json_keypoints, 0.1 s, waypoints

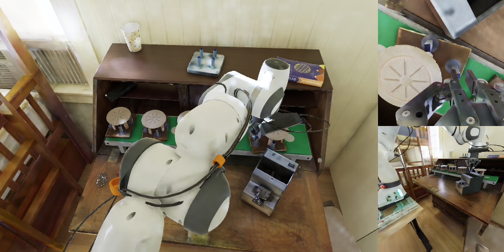R 553 -472 157, 0 0 -100, -27 96 0, 20. Camera -18 -202 947, 64 -1 -77, -6 -100 -4
{"arm": {"points": [553.2, -471.8, 277.4, 558.5, -491.4, 157.4, 547.8, -453.1, 157.3]}}

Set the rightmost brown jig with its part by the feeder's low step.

{"arm": {"points": [556.6, -475.8, 265.1, 561.9, -493.0, 145.2, 552.2, -458.9, 145.1]}}
